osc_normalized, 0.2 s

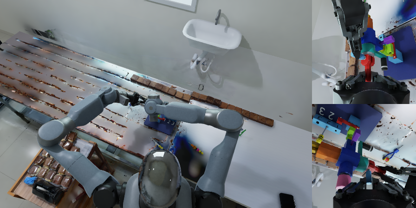R 584 76 236, 67 11 -73, -14 99 2, 12. L 600 108 194, 37 -68 -63, -67 28 -69, 14. Camera -125 12 1229, 56 2 -83, 7 -100 2

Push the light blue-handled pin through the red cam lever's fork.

[-0.001, 0.004, -0.019, 0.000, 0.000, 0.000, 1.00, 0.000, 0.000, 0.000, 0.000, 0.000, 0.000, 1.00]
